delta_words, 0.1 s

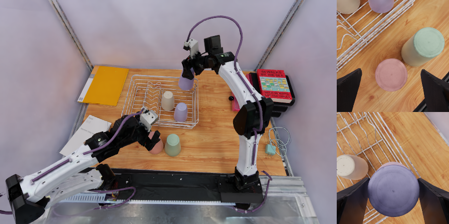R 93 617 622, -64 58 50, 61 -1 80, 67. L -81 679 305, 63 55 55, 66 0 -75, 85. Camera 862, -1 86 52, 100 1 0

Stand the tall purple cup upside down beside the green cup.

R right 4 up 34 near 20 tipnear 3 tipright 1 close 23 L tipaway 0 open 1
